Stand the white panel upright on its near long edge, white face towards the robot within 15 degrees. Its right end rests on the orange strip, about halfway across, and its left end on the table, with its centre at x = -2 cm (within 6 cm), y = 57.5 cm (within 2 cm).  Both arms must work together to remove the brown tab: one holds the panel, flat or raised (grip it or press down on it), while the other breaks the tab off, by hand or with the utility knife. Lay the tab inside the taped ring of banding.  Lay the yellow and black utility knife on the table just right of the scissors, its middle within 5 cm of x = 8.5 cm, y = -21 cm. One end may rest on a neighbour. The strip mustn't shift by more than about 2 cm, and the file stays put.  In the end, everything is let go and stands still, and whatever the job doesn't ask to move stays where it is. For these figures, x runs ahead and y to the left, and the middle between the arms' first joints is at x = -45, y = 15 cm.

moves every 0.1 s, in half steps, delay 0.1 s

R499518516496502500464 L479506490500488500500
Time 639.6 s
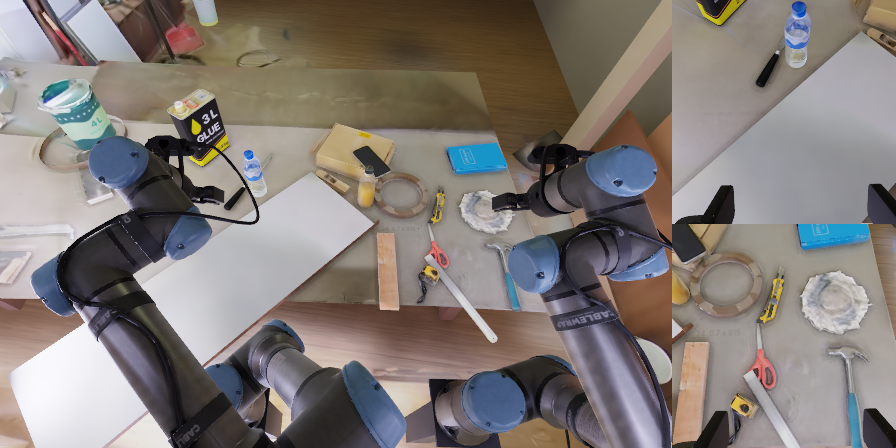C556 R604665373502589546600499497088 L422664375500588548600499501087

R495536532494504501464 L458514478502476500500
R491568561488508503465 L421526459502454502500
R489586577486510505481 L402532449502442502500
R488604593482512502500 L381538440502430502500
R488606593480512502500 L377540435504428502500
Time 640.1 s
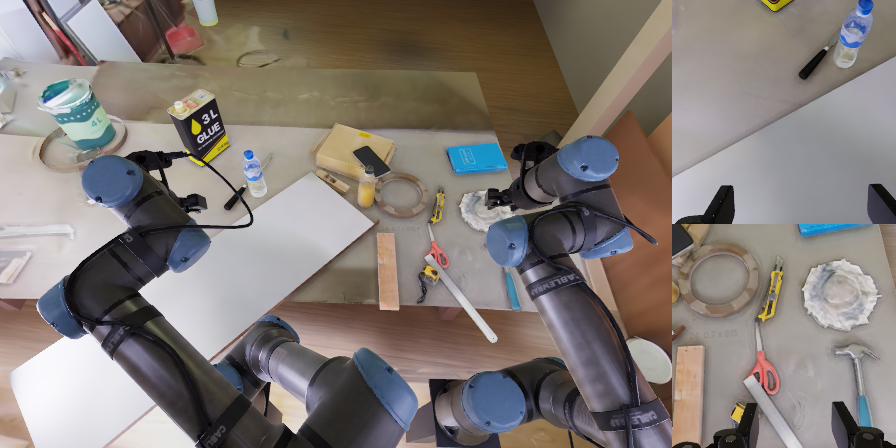C556 R603677384503592539600501492052 L408669368485587546595500530087

R486608597480512504500 L378542427504426502500
R486606597480512504500 L380542423502426502500
R486608597482512504500 L385542416502424504500
R486606597480512504500 L389542410502424504500
R487606599482512504500 L398544403502424504500
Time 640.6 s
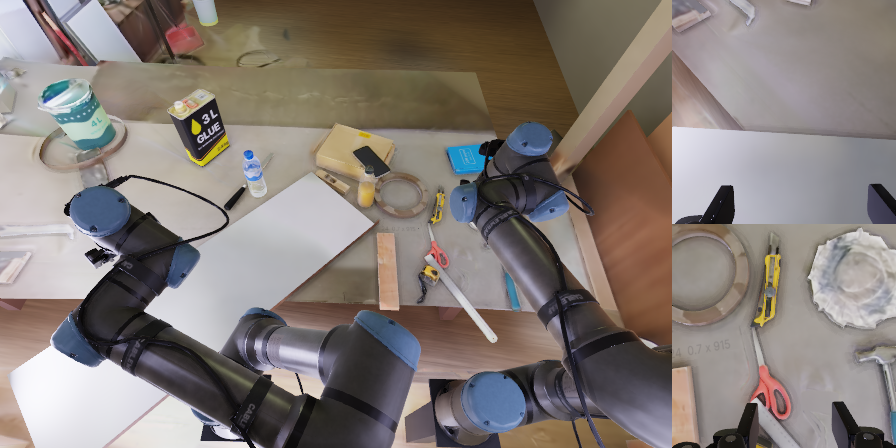C556 R599702406503597523598501482052 L380678351459586532562501578087

R485606599480512504500 L402544397502424504500
R486608597482512504500 L409544392502424504500
R486608597480512504500 L411544388502424504500
R488600591482510502500 L421540395502430504500
R489592585482510502500 L428538401500436502500
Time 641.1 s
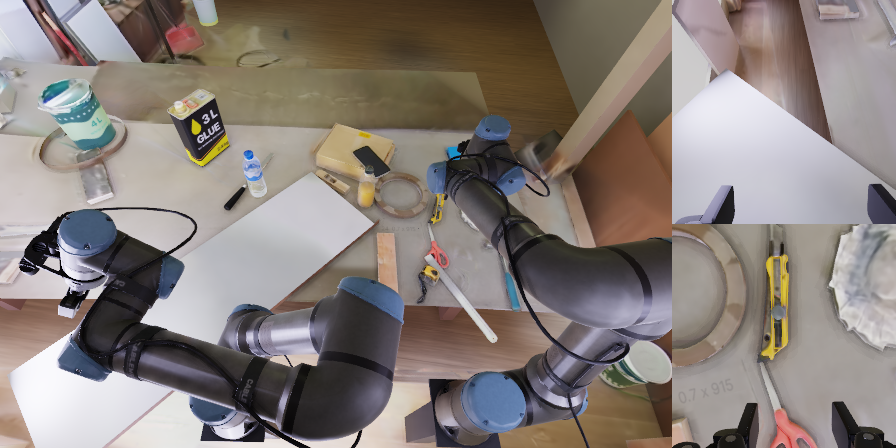C556 R596726428501600508596501473052 L359688327445584504507500600087

R491568561488508503500 L450528427500454502500
R494550544492506503500 L462520447500466502500
R498524518 L484510477500484502500
R499510508 L493506489500492500500
hold
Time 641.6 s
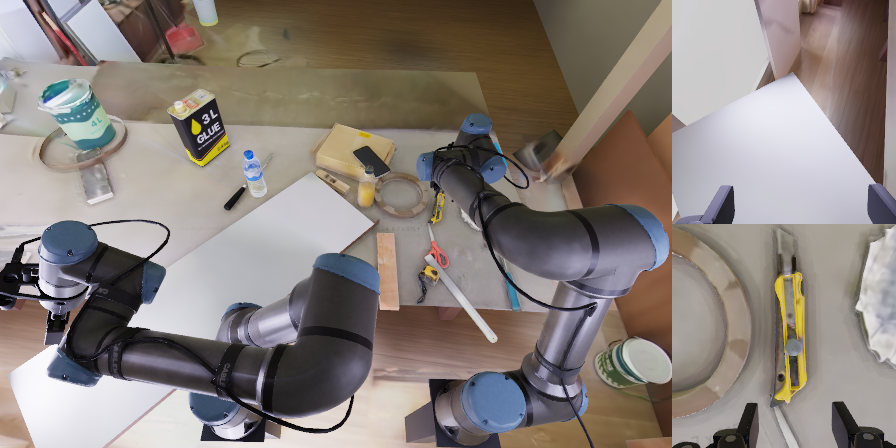C556 R595739440500600500595500469052 L349693314445583487477500597087

hold
hold
R503518510
R506538521
R511566537
R512580543
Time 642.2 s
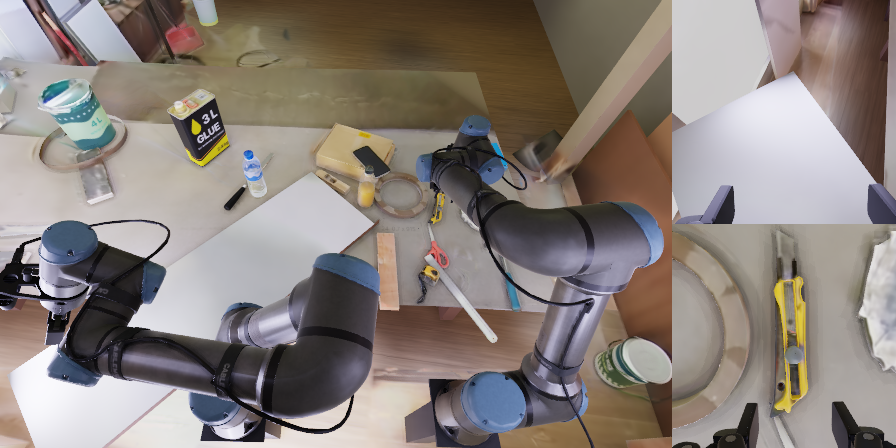C556 R595743442500600500595500469052 L349693314445583487477500597087

R513586541
R511584533
R507570517
R503558506
R500540500
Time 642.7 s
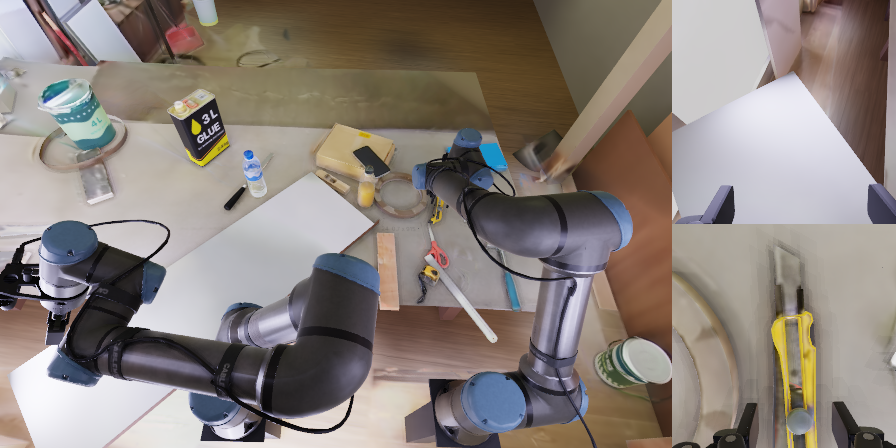C556 R598761449500600500595500469052 L349693314446583487477500597087

R500532500
R500518500500502500460
R500510498500502500460
R500502500500500500460
R500502500498500500463
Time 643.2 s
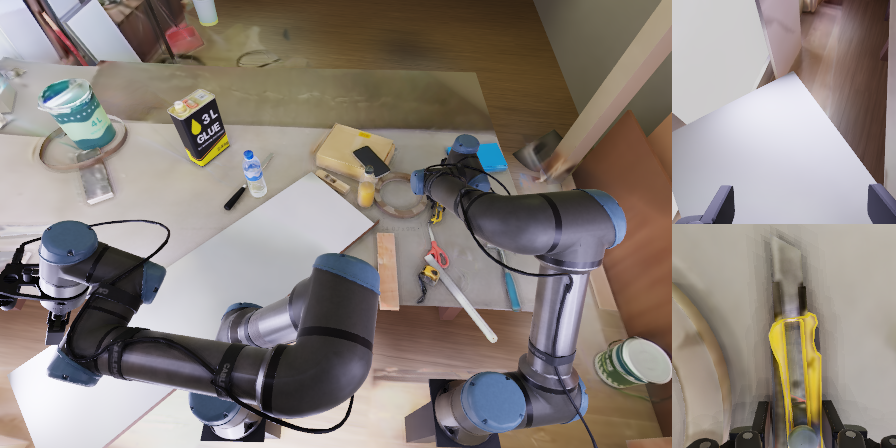C556 R598766449500600500595500468037 L349693314446583487477500597087

R500502500498500500463
R500502500500500500463
hold
hold
hold
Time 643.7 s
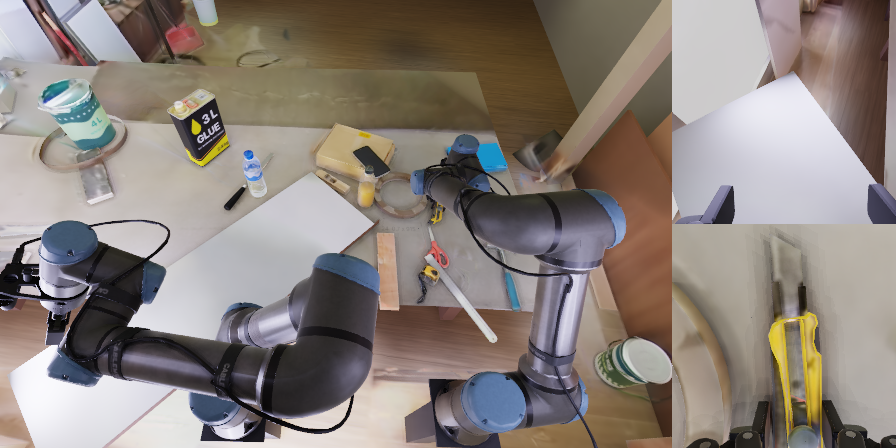C556 R598766449500600500595501468037 L349693314446583487477500597087

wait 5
R500476498
R500452498
R504428482500494500490
R505420466500488500490
R512446429500476500490
